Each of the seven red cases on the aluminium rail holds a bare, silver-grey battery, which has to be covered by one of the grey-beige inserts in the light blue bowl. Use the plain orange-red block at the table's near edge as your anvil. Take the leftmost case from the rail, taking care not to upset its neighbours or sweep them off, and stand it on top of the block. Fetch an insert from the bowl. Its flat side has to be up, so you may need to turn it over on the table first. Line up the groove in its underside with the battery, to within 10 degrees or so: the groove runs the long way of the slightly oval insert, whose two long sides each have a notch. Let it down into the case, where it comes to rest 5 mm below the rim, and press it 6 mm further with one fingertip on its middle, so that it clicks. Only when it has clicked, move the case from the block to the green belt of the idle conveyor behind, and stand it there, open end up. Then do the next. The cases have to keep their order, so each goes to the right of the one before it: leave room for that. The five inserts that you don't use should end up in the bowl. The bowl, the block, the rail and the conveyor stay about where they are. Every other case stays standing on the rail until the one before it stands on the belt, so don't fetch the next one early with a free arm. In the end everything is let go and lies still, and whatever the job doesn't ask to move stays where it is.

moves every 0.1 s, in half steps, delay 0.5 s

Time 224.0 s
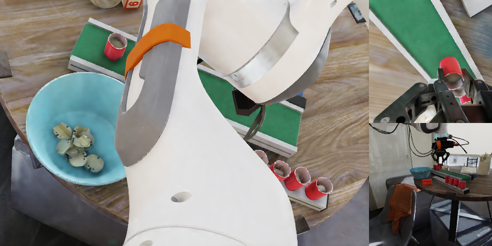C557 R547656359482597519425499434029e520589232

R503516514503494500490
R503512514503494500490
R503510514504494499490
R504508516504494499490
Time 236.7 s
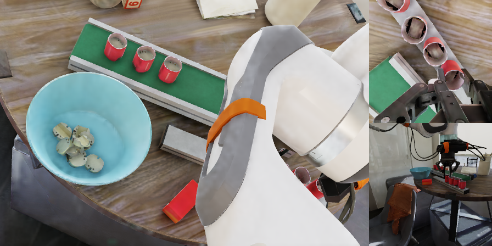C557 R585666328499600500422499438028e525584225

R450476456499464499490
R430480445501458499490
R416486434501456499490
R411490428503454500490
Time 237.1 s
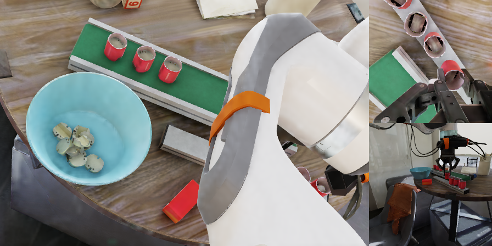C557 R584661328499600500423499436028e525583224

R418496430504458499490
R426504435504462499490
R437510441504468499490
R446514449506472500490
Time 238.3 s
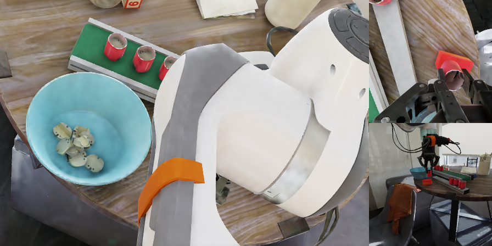C557 R560659313498600497459497409028e520573204

R496518490506496497490
R497518492506496497490
R497516492506496497490
R497512492506496497490
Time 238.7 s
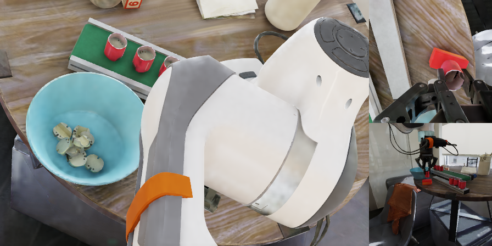C557 R558661312498600497461497408028e520572203

R497508492506498497490
R499506493506498497490
R499504493506498497490
R499502493506498497490
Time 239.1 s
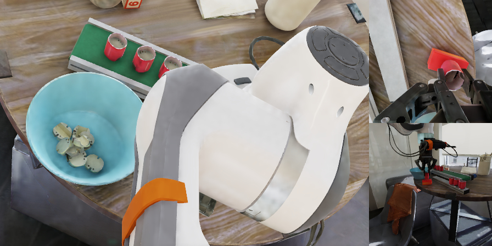C557 R558663312498600497461497408028e520572202

R499502493506498497490
R497502492
R496500493
R497498494
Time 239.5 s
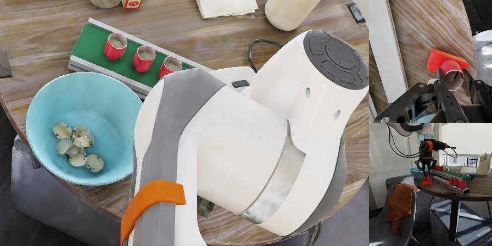C557 R558664311498600497461497408028e520572202

hold
hold
hold
R503502503
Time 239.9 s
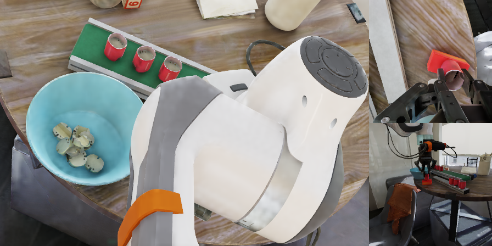C557 R558664311499600499462499407028e520572200

R501502504
R501502504
R501502504
R501502504
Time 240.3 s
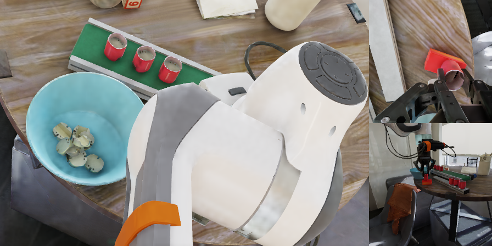C557 R557664310499600500463500407028e520571199

R501502504
R501502504
R501502504
R501502504
R501500504
R503498503
R503498503
R501496501
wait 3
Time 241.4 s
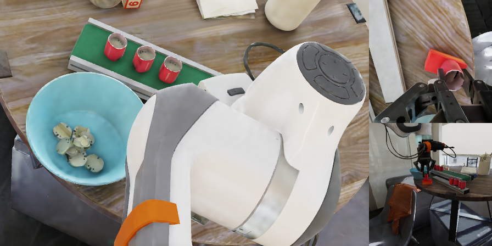C557 R557664310500600500462500407028e520571199

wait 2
R500500500499500499526
R500500500499500499526
R499500499499500499526
R499500499500498500518
R500500497500498500509
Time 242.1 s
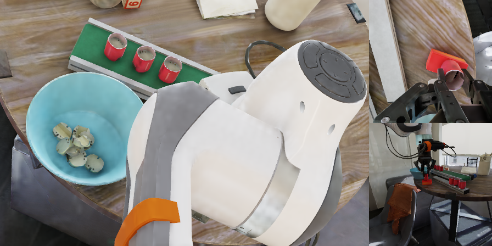C557 R558664311500600500462500407028e520572200

hold
hold
hold
hold
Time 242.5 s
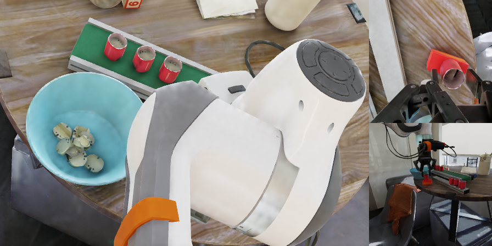C557 R558664311500600500462500407053e520572200

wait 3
R500492497
R500484497
R499466499
R499450499
R496438499500502503500
R492436500501506504500
R484444501504516507500
R477454506507524510500
R465464510509536517500
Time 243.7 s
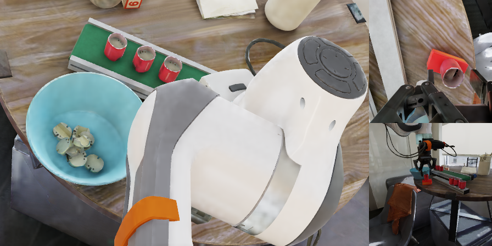C557 R558661311500600500462500407054e520571199

R452470514511542523500
R444476517513548527500
R439480522513550530500
R434488524513552530488
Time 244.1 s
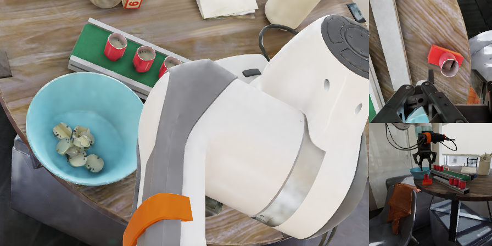C557 R558653311500600501459501409054e520571198

R431496527514552531488
R427504526511552531490
R424508526511552531500
R424510526510550532500
